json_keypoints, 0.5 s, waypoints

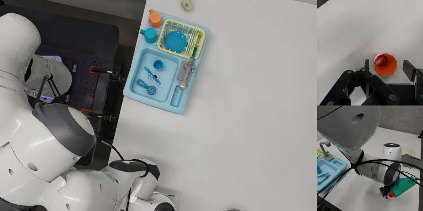R 450 -404 47, -17 -21 -96, -80 60 1, 67. Camera 434 -72 1053, -1 6 -100, 98 20 0
{"arm": {"points": [470.3, -379.1, 163.2, 485.0, -430.2, 47.2, 415.8, -377.9, 47.8]}}

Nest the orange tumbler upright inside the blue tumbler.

{"arm": {"points": [471.7, -378.4, 170.9, 460.5, -411.6, 55.5, 442.0, -397.7, 55.6]}}
